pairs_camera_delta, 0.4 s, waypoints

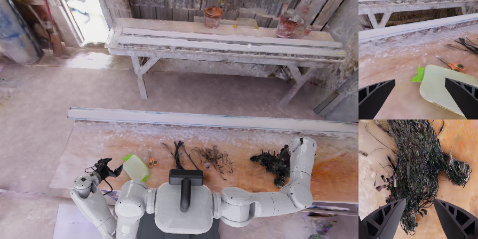R 644 265 1236, -3 53 85, -19 83 -52, 45. L -384 262 1172, 36 -29 89, 90 38 -24, 90. Camera 1290, 2 -53 -85

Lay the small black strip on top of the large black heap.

done
